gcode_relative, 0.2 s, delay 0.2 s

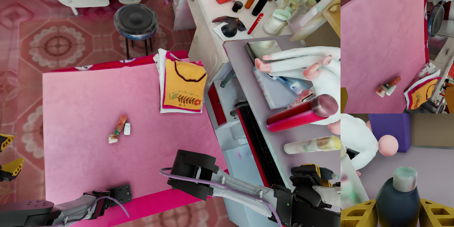R -51 -521 311, 38 -91 -16, -92 -37 -10, 35. L 235 408 204, 66 -37 -65, 61 -25 75, 93. Camera 87 -19 776, 29 -17 -94, -22 -97 11

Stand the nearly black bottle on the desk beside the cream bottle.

T1 G91 G1 X0.6 Y-0.6 Z-7.3 A0.0 B0.0 C0.0 S0.0
